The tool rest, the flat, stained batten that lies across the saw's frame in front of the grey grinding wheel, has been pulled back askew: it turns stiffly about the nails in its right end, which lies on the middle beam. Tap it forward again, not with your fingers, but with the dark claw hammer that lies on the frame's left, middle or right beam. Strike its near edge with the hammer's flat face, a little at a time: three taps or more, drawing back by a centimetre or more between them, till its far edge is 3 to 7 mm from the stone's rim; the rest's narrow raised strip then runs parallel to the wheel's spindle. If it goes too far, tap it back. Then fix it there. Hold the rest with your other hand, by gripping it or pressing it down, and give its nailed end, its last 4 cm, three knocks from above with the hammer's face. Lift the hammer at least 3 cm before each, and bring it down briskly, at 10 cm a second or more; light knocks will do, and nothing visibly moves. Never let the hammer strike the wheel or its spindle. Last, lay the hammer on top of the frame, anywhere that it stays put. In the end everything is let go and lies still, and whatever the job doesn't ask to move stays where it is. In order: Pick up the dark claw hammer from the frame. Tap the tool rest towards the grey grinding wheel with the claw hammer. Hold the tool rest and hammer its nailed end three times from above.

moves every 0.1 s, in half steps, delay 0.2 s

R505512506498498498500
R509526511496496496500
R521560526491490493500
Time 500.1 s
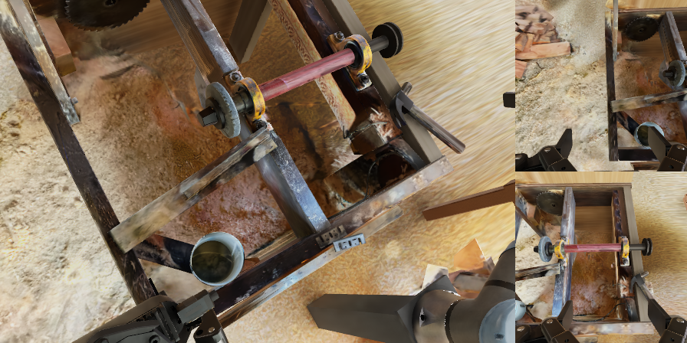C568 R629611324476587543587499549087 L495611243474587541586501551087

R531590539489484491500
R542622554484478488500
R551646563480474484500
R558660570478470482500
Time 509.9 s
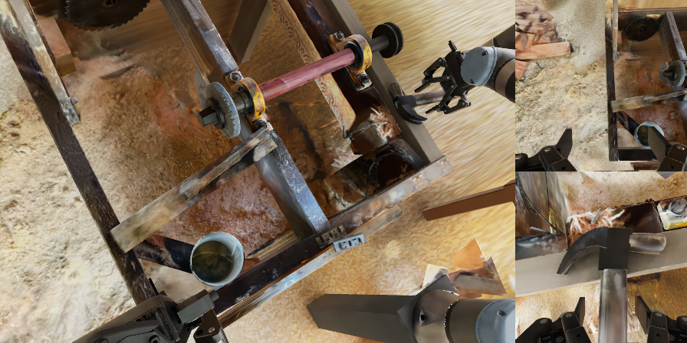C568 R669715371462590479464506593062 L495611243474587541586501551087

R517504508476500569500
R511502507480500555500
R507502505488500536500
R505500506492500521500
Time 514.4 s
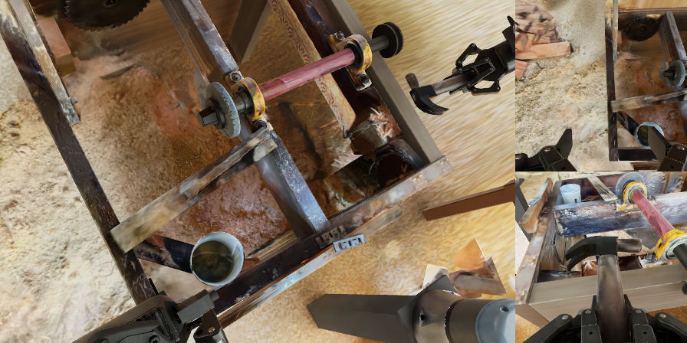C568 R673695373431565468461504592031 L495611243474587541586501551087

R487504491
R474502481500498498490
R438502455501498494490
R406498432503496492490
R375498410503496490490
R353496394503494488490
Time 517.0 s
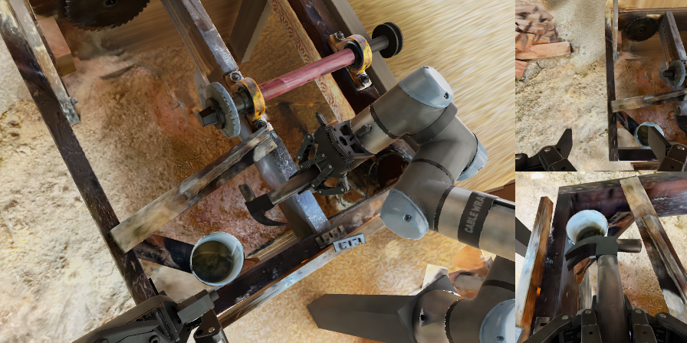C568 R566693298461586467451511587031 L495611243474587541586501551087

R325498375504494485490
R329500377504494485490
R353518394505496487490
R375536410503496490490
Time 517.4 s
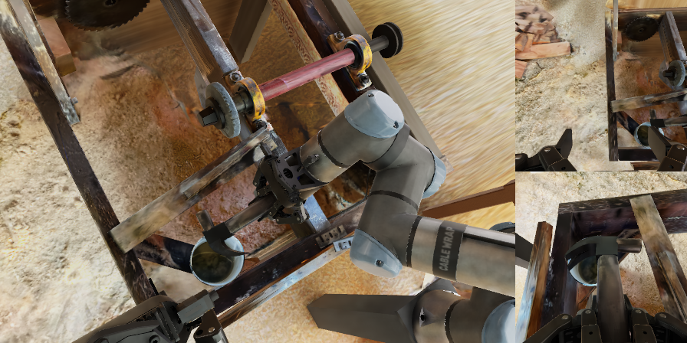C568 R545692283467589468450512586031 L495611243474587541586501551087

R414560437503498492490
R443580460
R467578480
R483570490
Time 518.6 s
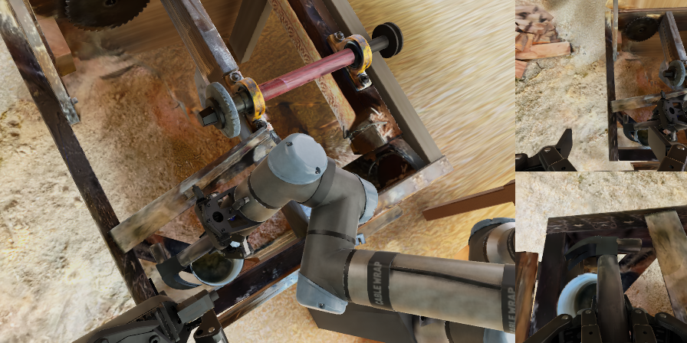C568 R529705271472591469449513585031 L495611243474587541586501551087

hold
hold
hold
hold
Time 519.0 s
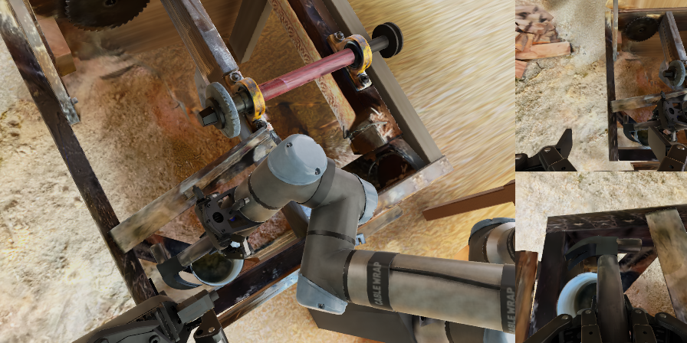C568 R529706271472591469449513585031 L495611243474587541586501551087

R483502528
R466506558496502500490
R460506569
R460504571
R487502524
R514500478
R529498452
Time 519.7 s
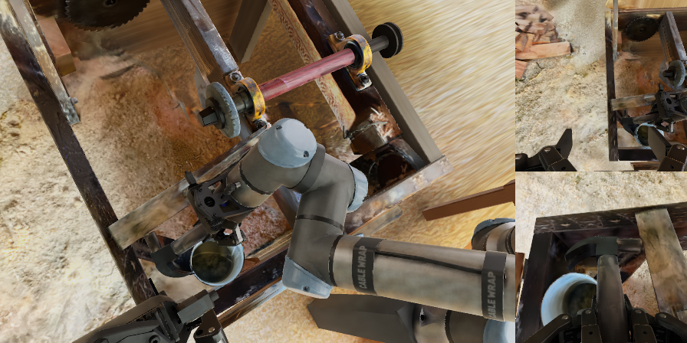C568 R525707279472590468450514585031 L495611243474587541586501551087

R536498442
R505496491
R473496545
R456496573
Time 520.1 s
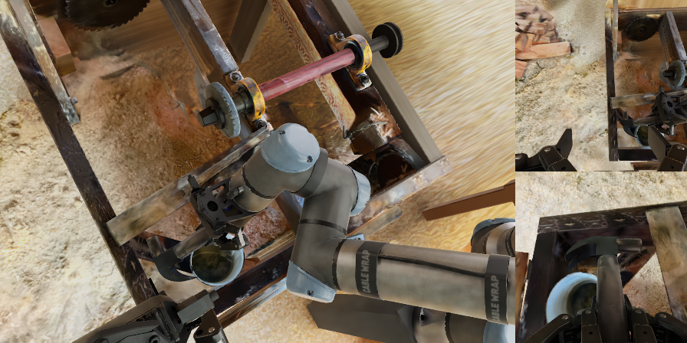C568 R528707274472590468450515585031 L495611243474587541586501551087

R450498586
R480498537
R510498485
R527498455
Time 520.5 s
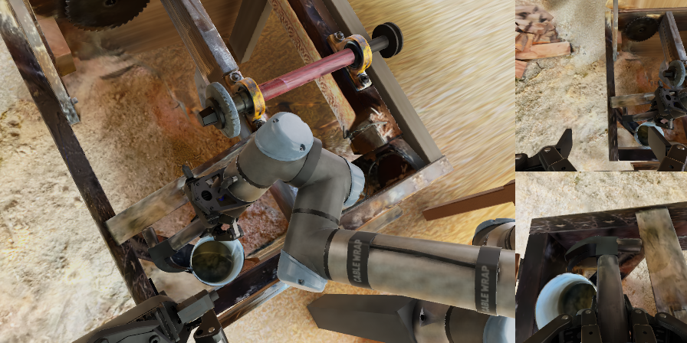C568 R523707281472590468450515585031 L495611243474587541586501551087

R535498440
R505496489
R475496545
R458496573
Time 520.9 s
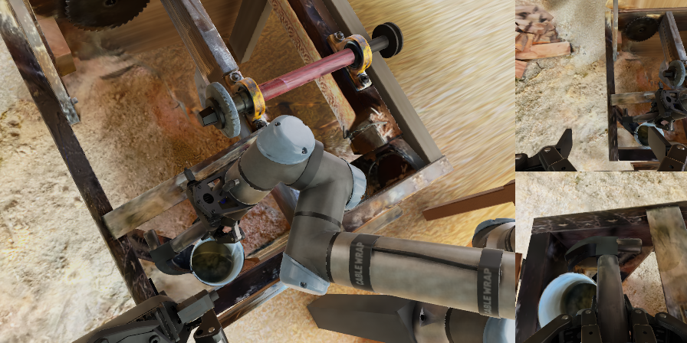C568 R526707277472590468450515585031 L495611243474587541586501551087

R450498586
R480498537
R510498485
R527498455
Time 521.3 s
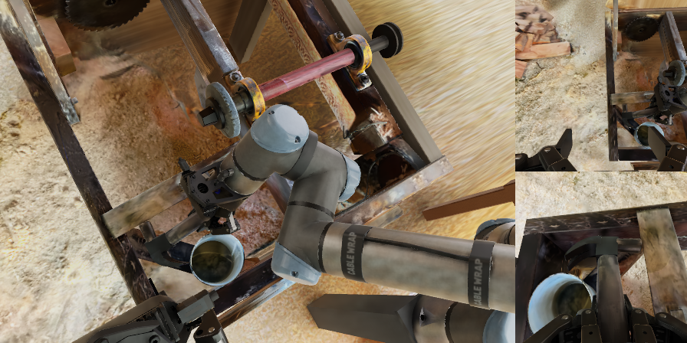C568 R522707284472590468450515585031 L495611243474587541586501551087

R535498440
R505496489
R475496545
R458496573
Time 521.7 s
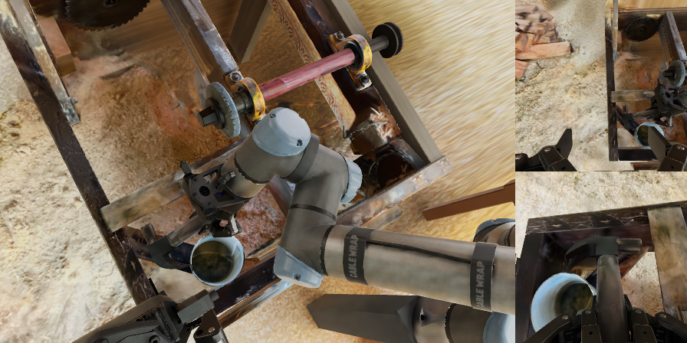C568 R524707279472590468450515585031 L495611243474587541586501551087

R452498586
R480498537
R510498485
R527498455
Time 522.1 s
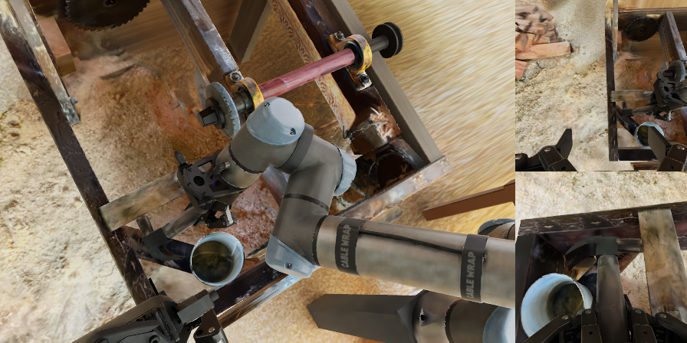C568 R520707287472590468450515585031 L495611243474587541586501551087

R535498440
R505496489
R473496545
R458496573
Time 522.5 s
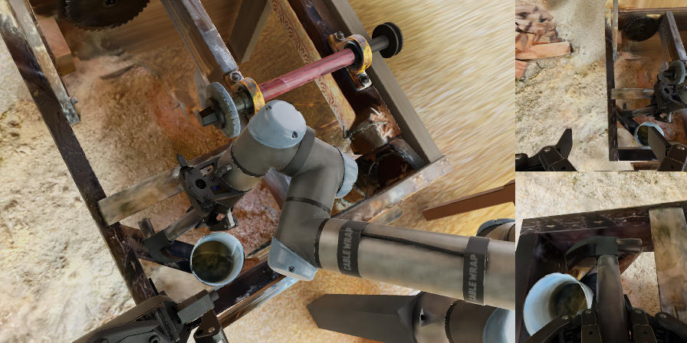C568 R523707282472590468450515585031 L495611243474587541586501551087

R450498586
R482498534
R514498478
R524498463
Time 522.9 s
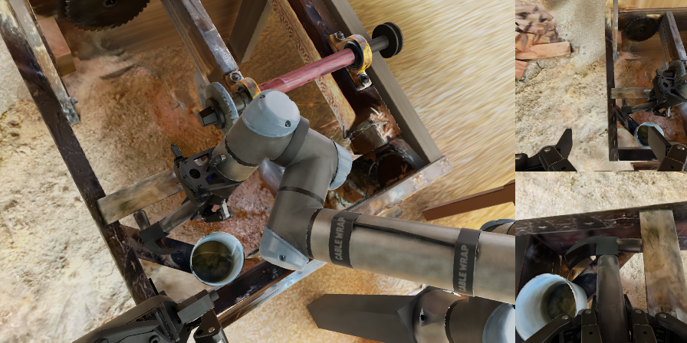C568 R518707290472590468450514585031 L495611243474587541586501551087

R524498461
R515496474
R509496487
R504496496
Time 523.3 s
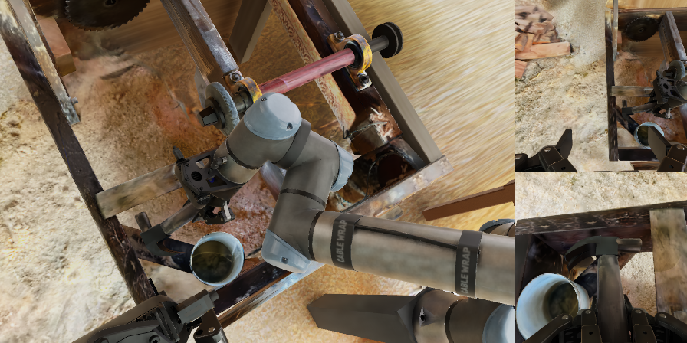C568 R521707286472590468450515585031 L495611243474587541586501551087

hold
R496498504
R497500506
R496500504
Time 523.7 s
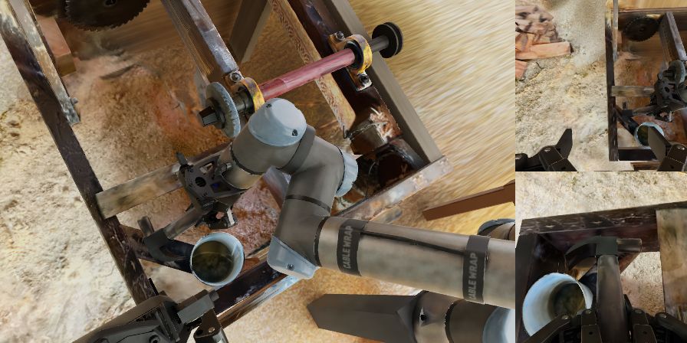C568 R522707284471590468450514585031 L495611243474587541586501551087

R496500504
R498502504
R498504502
hold
hold
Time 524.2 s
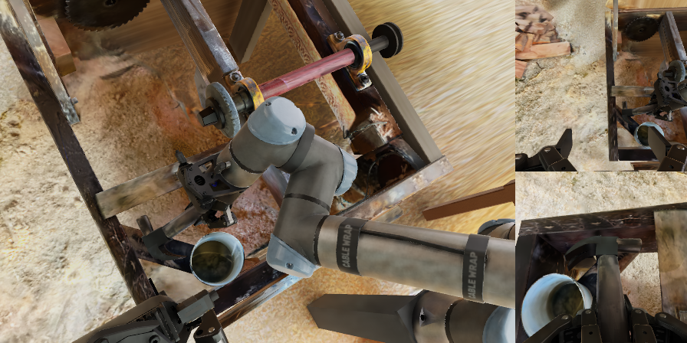C568 R521706285471590468450514585031 L495611243474587541586501551087

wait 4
R506482499498502500490
R510466499494504499490
R527434505482512498490 L499514508498506500500
R544406511469520495490 L500526516496514500500
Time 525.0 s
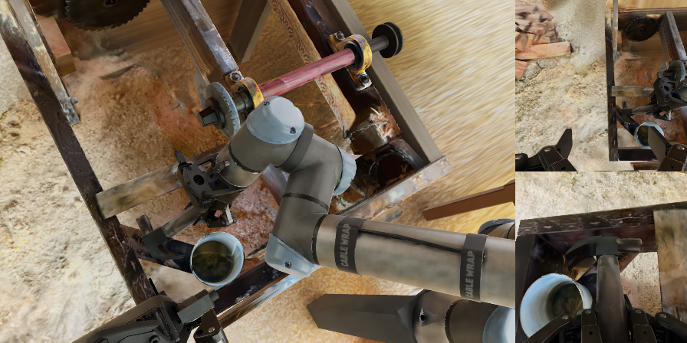C568 R521706285471590468450515585031 L495611243474587541586501551087

R574402530453532495490 L498564536490530503500
R602404543439542493490 L498596557484546504500
R628418560427550492490 L497628575479562506500
R649434569418556491490 L498652589475574507500
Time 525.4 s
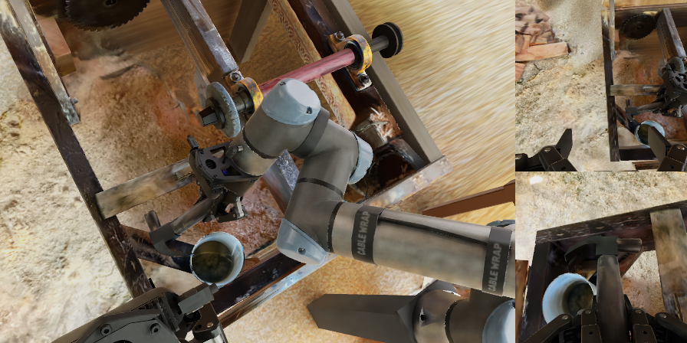C568 R527696287470585458458528587031 L494616246477588541590503544087

R660444576412560490490 L497668599471582507500
R664450582410560490490 L498678603471586507500
R663456588408562490490 L498682605469586508500
R662460596408562490490 L500684605469588508500
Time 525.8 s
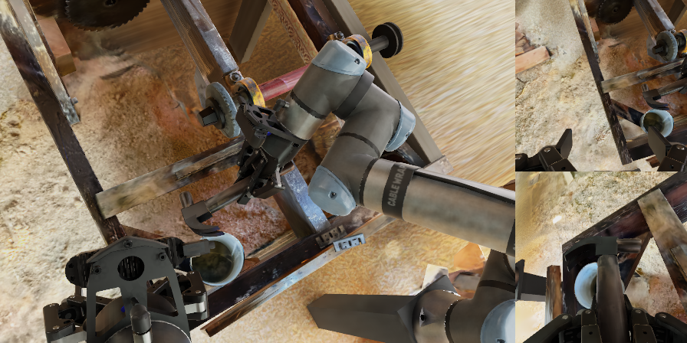C568 R545689295461569439480558579031 L494634257486592537599509514087

R655472607408562490490 L500684605469588508500
R650480618408564488490 L500684607471588507500
R641486623412562490490 L498684607471588507500
R633492624414560490490 L498684607471588507500
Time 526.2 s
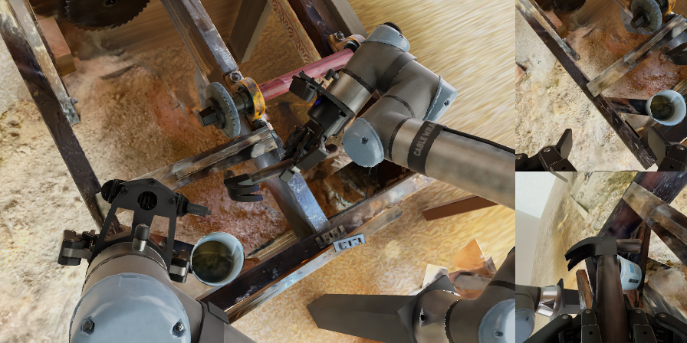C568 R562685305449549429498582558031 L493653268494595529598512481087

R609496604431550492490 L496682607471588509500
R588498586443540494490 L496682605471590509500
R559498558463526496490 L496682603471588507500
R536498536478516499490 L496682603471586507500
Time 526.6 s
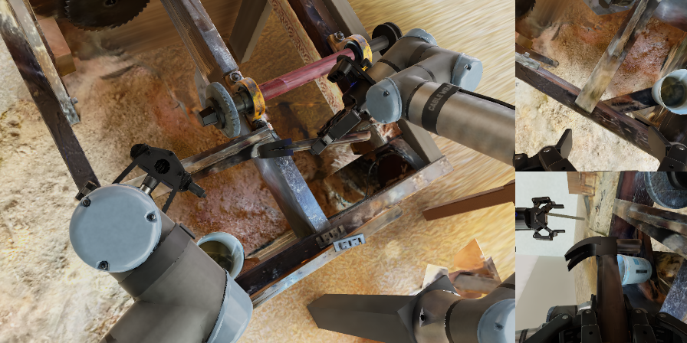C568 R579684320432525431513597521031 L493677282500599516581509442087

R518498520488508499490 L496678591473576507500
R509500511494504499490 L497672579477564507500
R505500506 L498658555484546504500
L500644536490530503500
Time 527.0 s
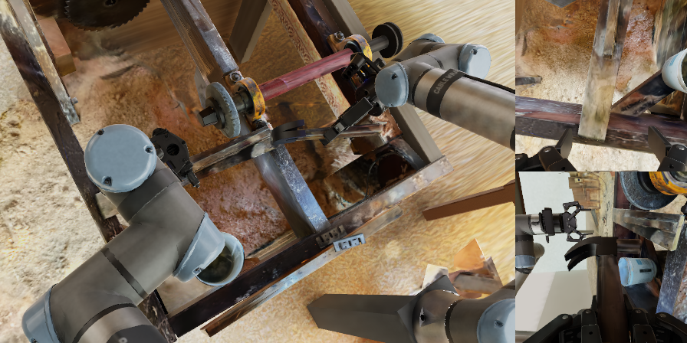C568 R584684324428519434515598512031 L492696293501600506560504420087

L500614520494518501500
L501588510496510500500
L502558504
L502536502
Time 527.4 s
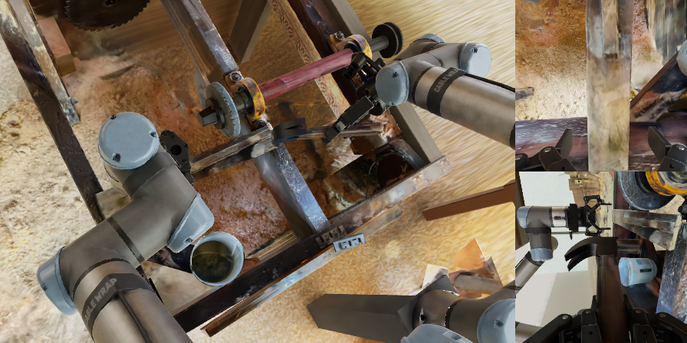C568 R584684325427519434516598511031 L492713298500600500547500412087

L502520500
L502510500
L502506500
L502504500
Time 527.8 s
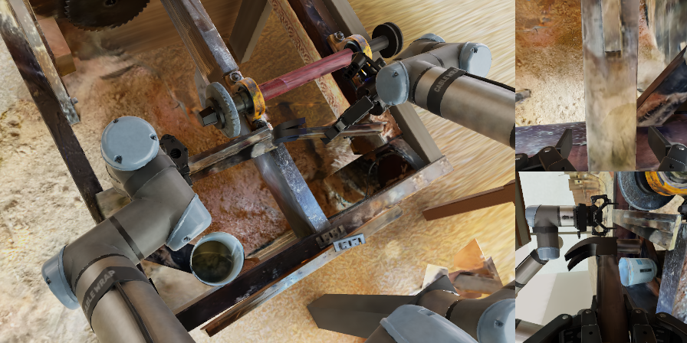C568 R584684325427519434516598510031 L492719298500600500545500411087

hold
hold
hold
hold
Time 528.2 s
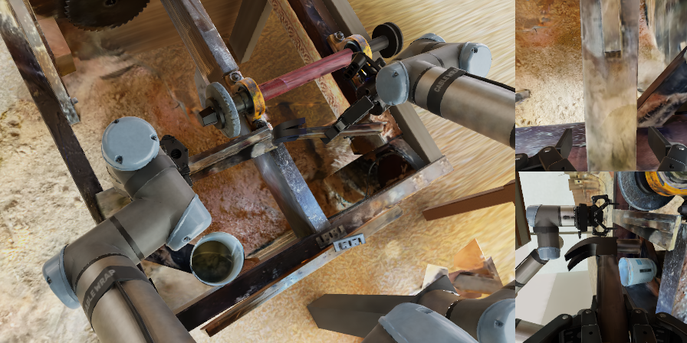C568 R584684325427519434516598511031 L492719298500600499545499411087

hold
R504502502502502502490 L500500500500500500488
R507502505504504504490 L502500502500500500488
R507502505504504504490 L502500502500500500460
R507500505 L502500502500500500460
R504500504 L502500500500500500460
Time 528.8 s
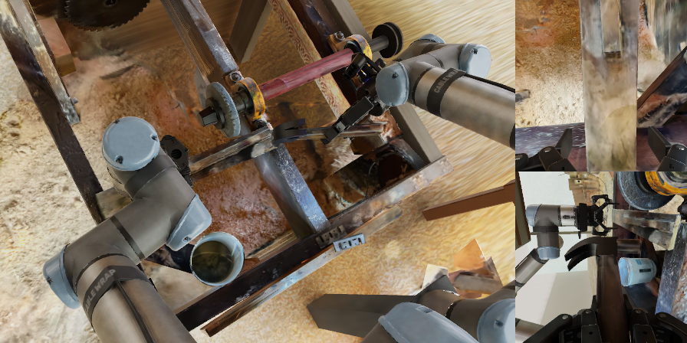C568 R584684325427519434515598511031 L492719298500600499545499411076

R502500504 L500500500500500500460
L500498500502500500460
L500498500502500500460
L500498500500500500460
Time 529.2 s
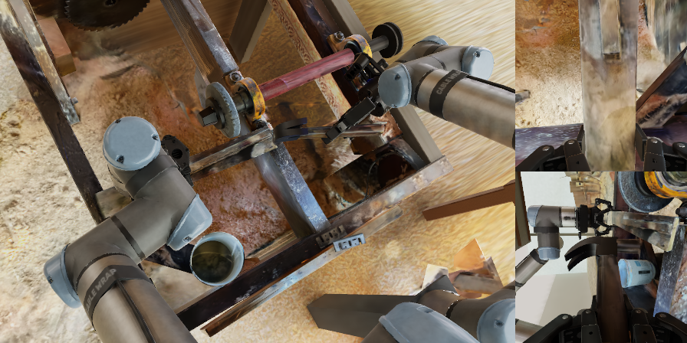C568 R585684325426519435514598512031 L492719298500600499545499411056

L500498500500500500460
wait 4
R500544498
R500586498
R500610498
R502622496
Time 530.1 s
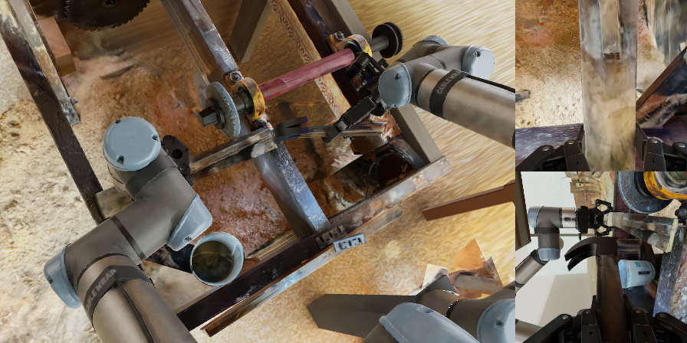C568 R585686326426519436514598513031 L492719298500600499545499411056

R502458496
R502294496
R500500500500500500468 L500500500
R500500500500500500468
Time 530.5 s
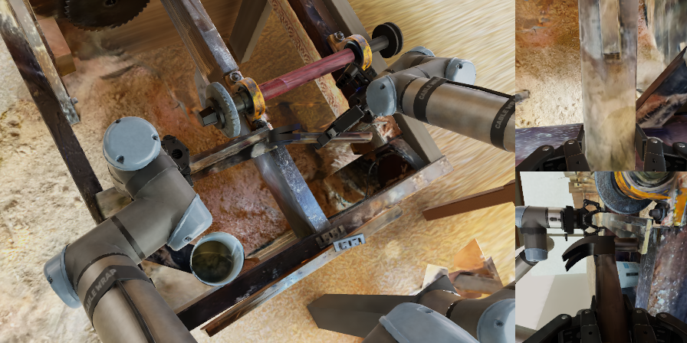C568 R585696326426519436514598513032 L493719298500600499545499411056

R500542500502500502469
R502546498500500500469
R502530496500500500469
R502476498
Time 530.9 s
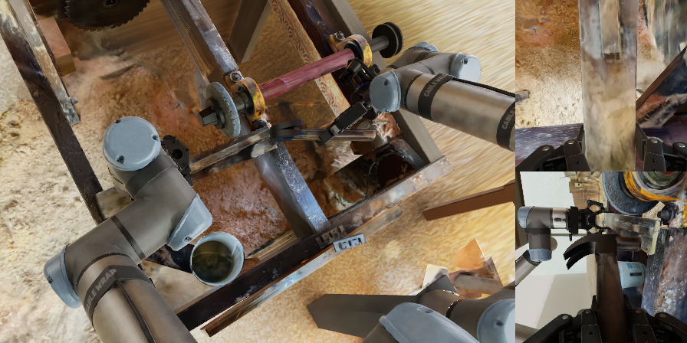C568 R584693326426519436514598513031 L493719298500600499545499411056

R502430498
R500414498
R500412500
R500434500
